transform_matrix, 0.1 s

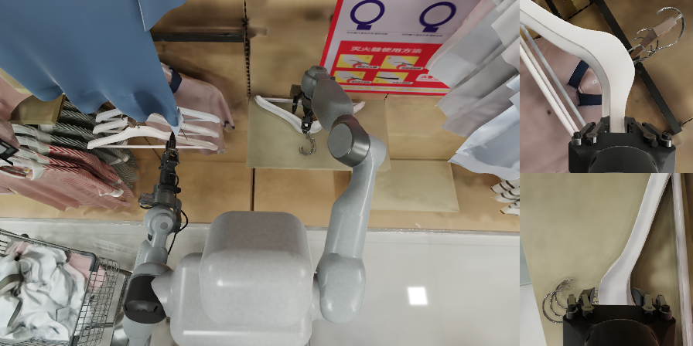R 652 -206 55, 0 0 -100, 98 -18 0, 64. L 487 262 281, 100 2 1, 0 -52 86, 24. Camera -9 -47 1312, 34 2 -94, 2 -100 -1
right matrix: 0.181 0.983 0.001 0.652 0.983 -0.181 -0.003 -0.206 -0.002 0.001 -1.000 0.055; gripper: 0.064
left matrix: -0.027 0.001 1.000 0.487 0.856 -0.517 0.024 0.262 0.517 0.856 0.013 0.281; gripper: 0.024

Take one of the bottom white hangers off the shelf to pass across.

right matrix: 0.180 0.984 0.001 0.652 0.984 -0.180 0.003 -0.205 0.003 0.000 -1.000 0.054; gripper: 0.061
left matrix: -0.023 0.011 1.000 0.489 0.857 -0.515 0.026 0.262 0.515 0.857 0.003 0.276; gripper: 0.000
